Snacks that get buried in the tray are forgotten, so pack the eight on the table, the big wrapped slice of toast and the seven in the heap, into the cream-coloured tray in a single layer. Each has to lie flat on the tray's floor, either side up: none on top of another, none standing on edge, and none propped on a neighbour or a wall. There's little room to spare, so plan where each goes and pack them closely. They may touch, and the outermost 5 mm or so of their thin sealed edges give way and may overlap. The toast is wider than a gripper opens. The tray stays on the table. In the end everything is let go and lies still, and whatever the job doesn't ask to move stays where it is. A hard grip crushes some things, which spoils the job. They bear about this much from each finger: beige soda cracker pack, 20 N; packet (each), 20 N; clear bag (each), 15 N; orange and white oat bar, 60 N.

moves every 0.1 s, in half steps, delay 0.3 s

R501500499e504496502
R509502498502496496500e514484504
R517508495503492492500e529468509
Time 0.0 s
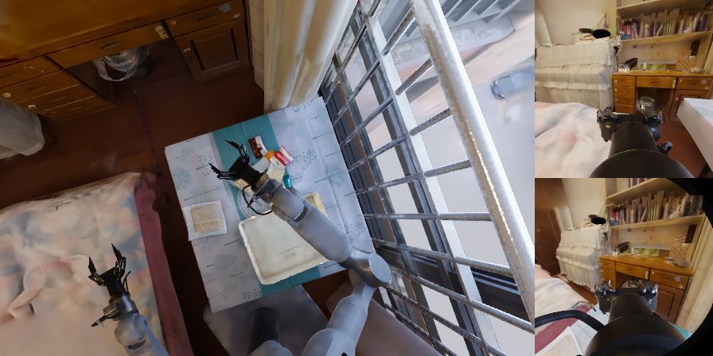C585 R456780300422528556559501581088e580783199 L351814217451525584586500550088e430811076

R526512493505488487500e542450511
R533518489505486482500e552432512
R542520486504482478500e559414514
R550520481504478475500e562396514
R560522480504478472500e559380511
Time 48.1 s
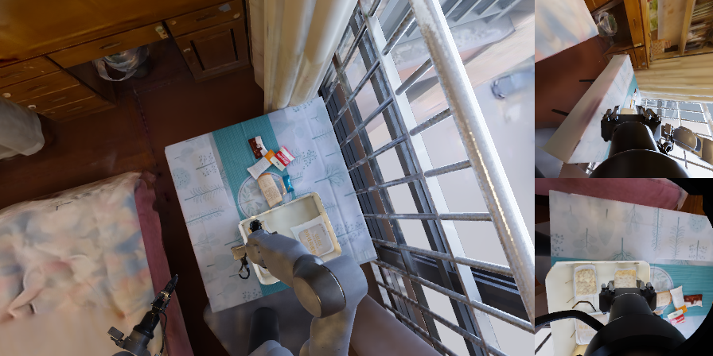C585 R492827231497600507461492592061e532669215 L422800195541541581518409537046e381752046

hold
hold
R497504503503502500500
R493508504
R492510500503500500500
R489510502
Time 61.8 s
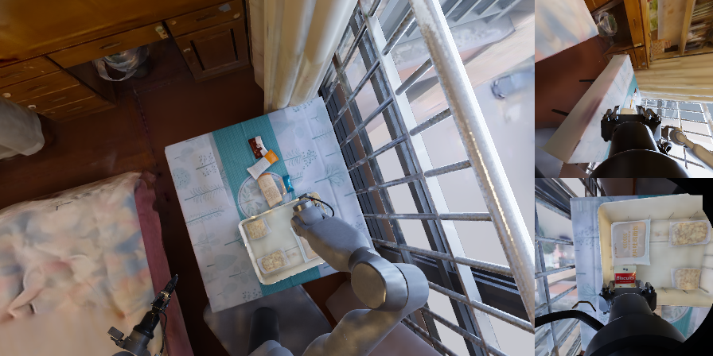C585 R537827252512598514408516464058e562673213 L422800195541541581518409537046e381752046

R497500503
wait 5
R500506503
R500512506
R503514506
R501512507
R501510504
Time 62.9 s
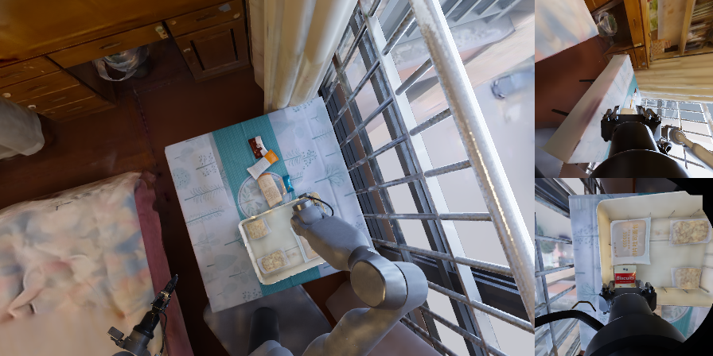C585 R536828253512598514408516464058e562674214 L422800195541541581518409537046e381752046

R500510503
R501514501
R500516500
R500514500
R500510500
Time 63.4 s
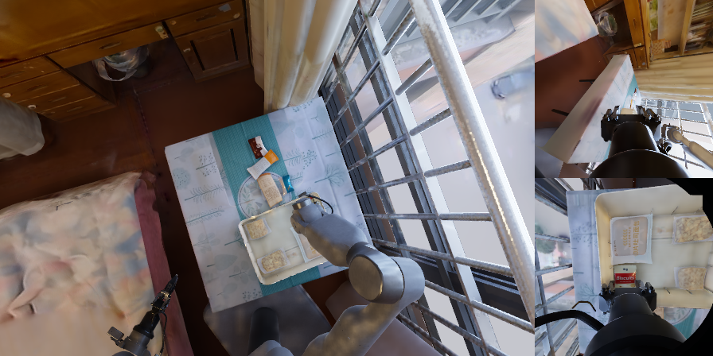C585 R537831254512598514408516464058e562677216 L422800195541541581518409537046e381752046

R501512501
R503514500
R503514500
R500514500
R500512500
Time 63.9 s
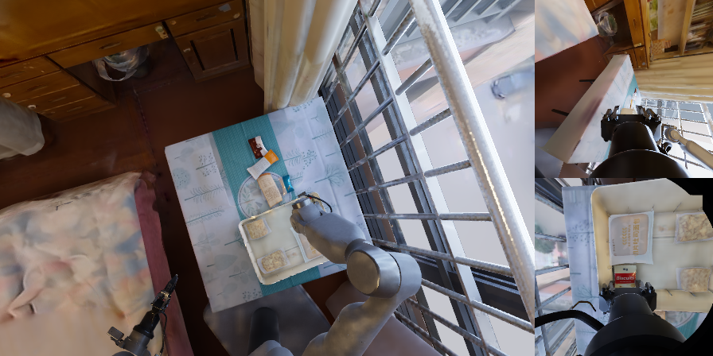C585 R536834254511598514408516464058e561679218 L422800195541541581518409537046e381752046

R503506500
hold
hold
hold
R503500500501502499514
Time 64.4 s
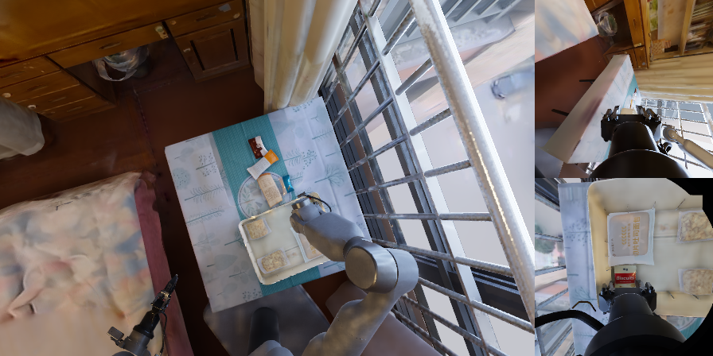C585 R536837254511598514408516464058e561681220 L422800195541541581518409537046e381752046

R501500501501502499513
R499500496500500500509
hold
hold
hold
hold
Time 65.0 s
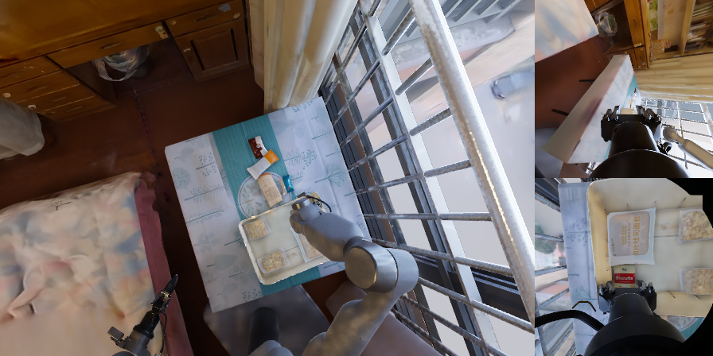C585 R537837254512598514408516464070e561681219 L422800195541541581518409537046e381752046

R501492501
R501484501
R500466500
R500450497
R496430501
R494418503
R484422518501500504495
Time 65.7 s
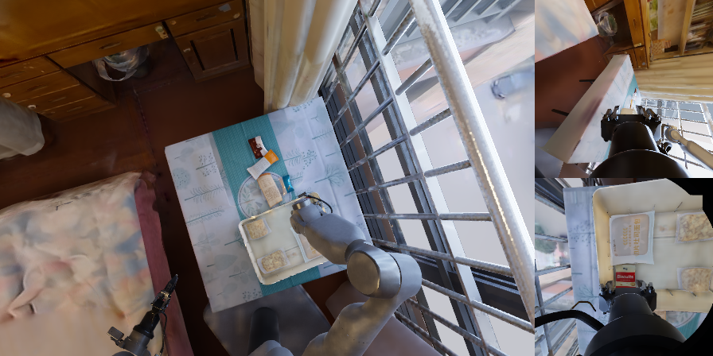C585 R537832254512598515408517464070e561677217 L422800195541541581518409537046e381752046

R476432530503500506495
R468456548503500506500
R459474559
R464488549503498503500e461500517
R461494552504498504500e457502518
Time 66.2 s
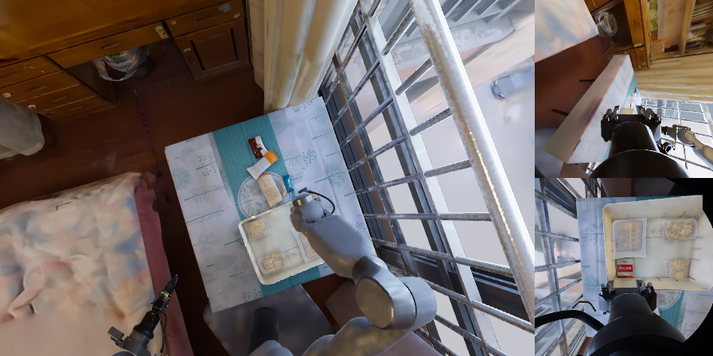C585 R533814258510598515408515464065e562667208 L422800195541541581518409537046e381752046

R459498556
R455500560501498504500
R453500561503498506500
R456500562e455516525
R455500560501500504500e446516524
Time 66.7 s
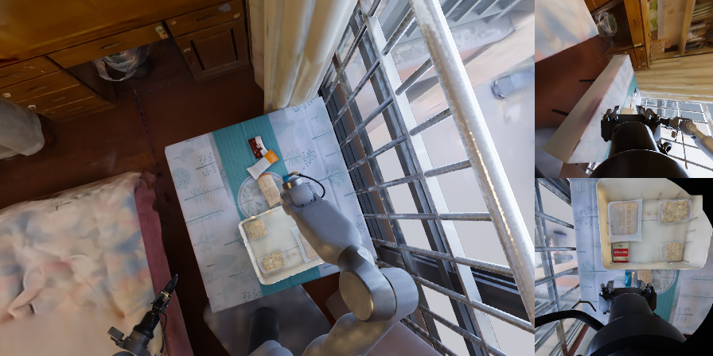C585 R524812271507598517408512463065e554668212 L422800195541541581518409537046e381752046

R453506561503498506500
R456514562503498506500
R456514556
R459518556504498504500e448530526
R456526556503498506500e445534526
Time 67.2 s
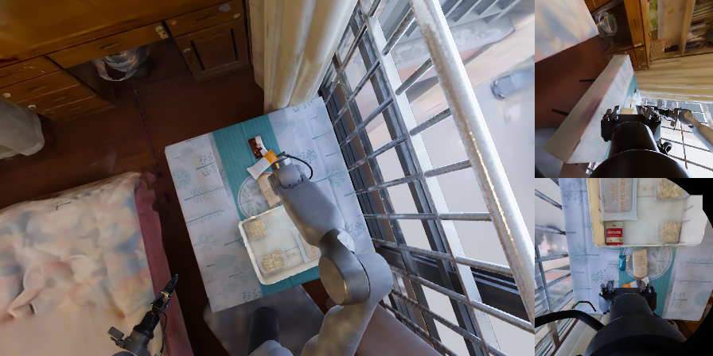C585 R512813286502598518408509462065e544674218 L422800195541541581518409537046e381752046

R465530554503500503500
R462532553503500503500
R458532552503498506500
R464532546503498506500
R479520530e465530512
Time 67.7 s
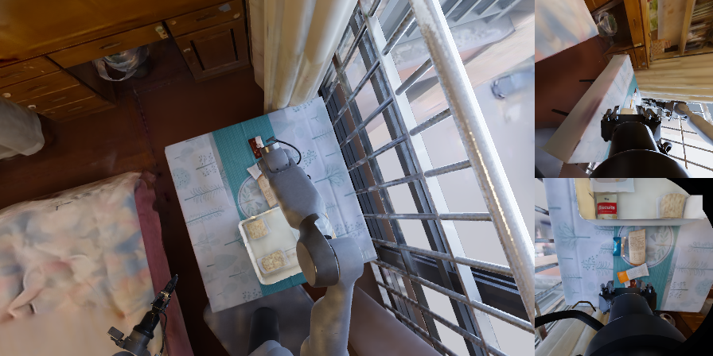C585 R502819299498598520408507461065e533683225 L422800195541541581518409537046e381752046

R479516524e464524508
R483516526501500501500
R486518523
R484514518
R484510515500500503500
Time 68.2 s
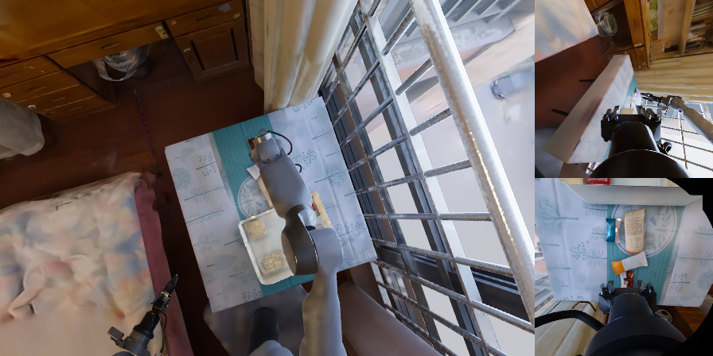C585 R495825308495597522408504460065e526692229 L422800195541541581518409537046e381752046

R487508509e479510500
R491506508e476508500
R495508510
R497510511501500501500
R492510510
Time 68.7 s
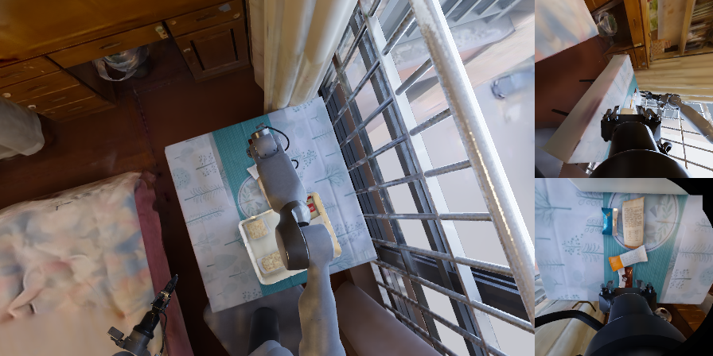C585 R492828312493597522408503460065e522697230 L422800195541541581518409537046e381752046

R494504505
R496502501
R496500498
R496500498
R496502498
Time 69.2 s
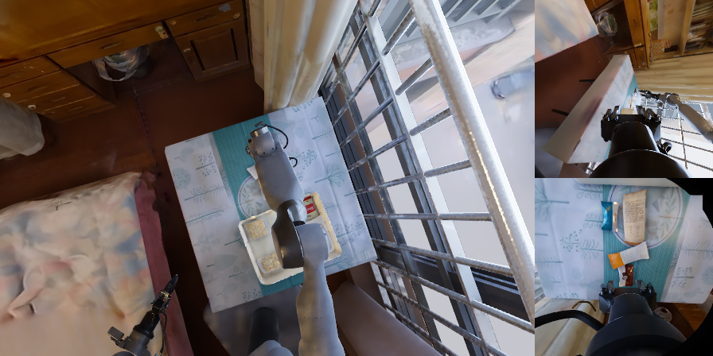C585 R492829314493597523408503460065e520699231 L422800195541541581518409537046e381752046

R496502498
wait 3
R497506500500498500500
R494512500
R493522501500496500500
R490528501
R496532501
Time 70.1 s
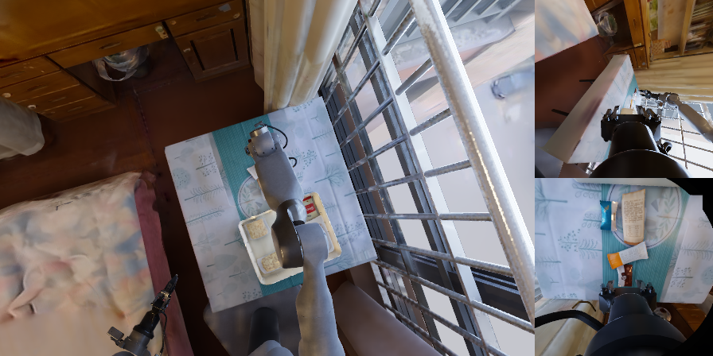C585 R491830314493597522408502460065e520700231 L422800195541541581518409537046e381752046

R499532501e477524502
R500526503e479520500
R506518503
R507508505501500499495
R504500504501500499495
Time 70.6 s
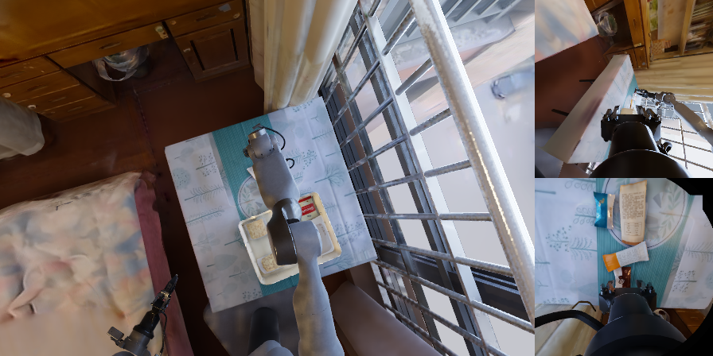C585 R489837313492597522409501458065e517705232 L422800195541541581518409537046e381752046

R504498504501500499492
R503500503501500499492
R503500503501500499492
R503500503500500500492
R504500502500500500492
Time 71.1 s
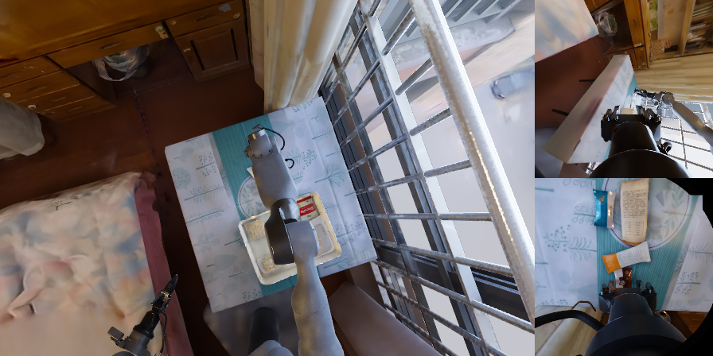C585 R489839314492597522409502458058e516706232 L422800195541541581518409537046e381752046

R506502500500500500492
R503502500500500500492
R503502500500500500492
R501492499500500500495
R501484499500500500495
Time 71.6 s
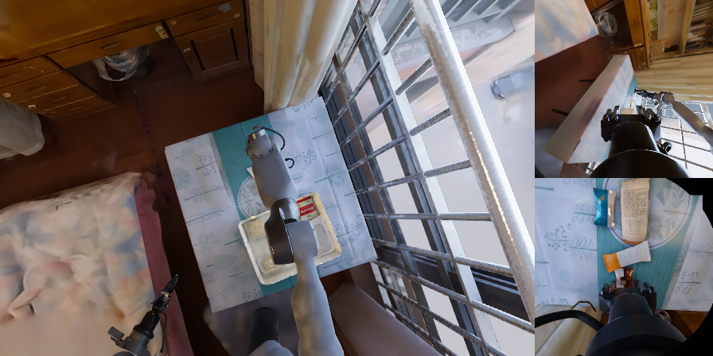C585 R489838314492597522409502458048e516706232 L422800195541541581518409537046e381752046

R503466489500500500506e492464488
R508454479e495446483
R511444455
R519442434
R521452427497502500500
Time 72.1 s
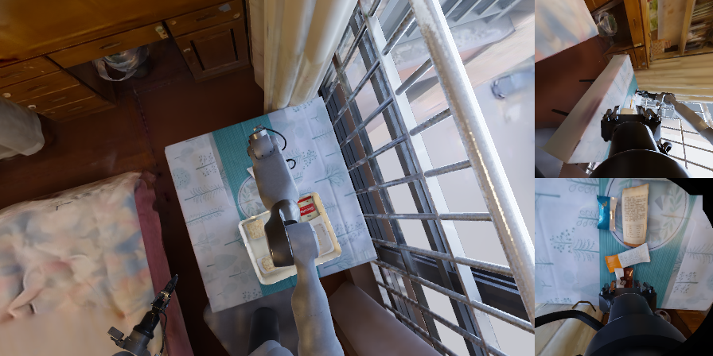C585 R490836313492597522409502458047e515703231 L422800195541541581518409537046e381752046

R522464429
R519468432
R512478454
R511478455e500462476
R517472447499500499500e503454468
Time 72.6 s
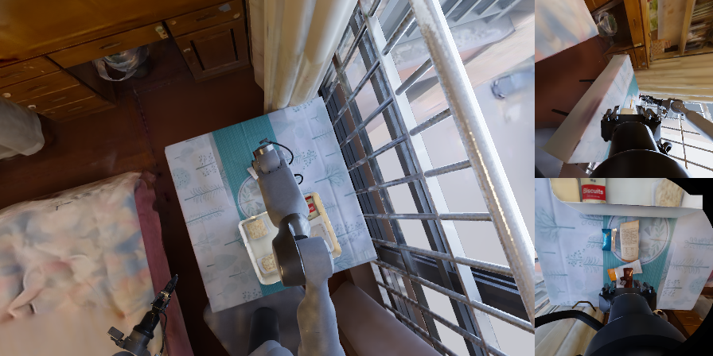C585 R495823298492597522409502459048e520683224 L422800195541541581518409537046e381752046

R517464436
R512478457
R513482455
R518478446499502499500
R522472435
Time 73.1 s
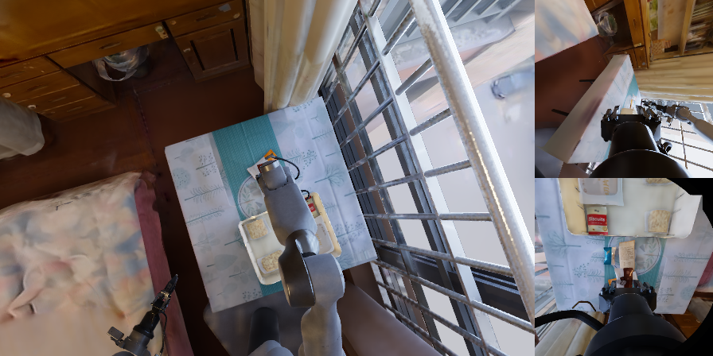C585 R499817285493598521409502459048e523672216 L422800195541541581518409537046e381752046

R512482457
R515488454
R518488443
R522488429
R515492454e525480480
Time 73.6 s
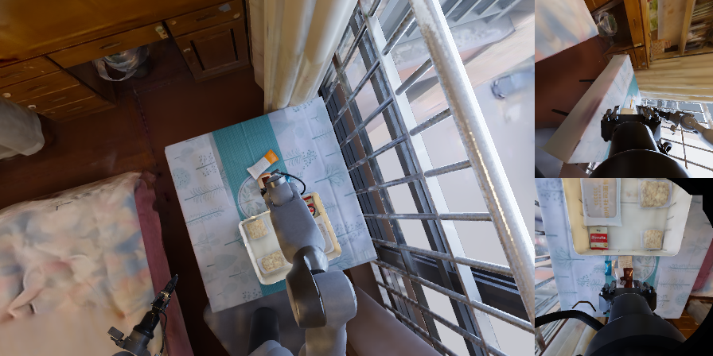C585 R504812272494598520408502460048e526664209 L422800195541541581518409537046e381752046

R515500454e528486486
R516504443500502500500
R521506425
R516504453
R515508454
